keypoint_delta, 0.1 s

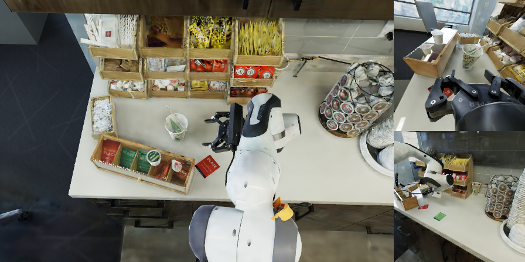R 34 1007 498, -86 48 15, 11 -11 99, 88. Camera 1112, 1 89 45, 100 -1 0

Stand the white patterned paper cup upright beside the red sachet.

R476543505482476515515502519
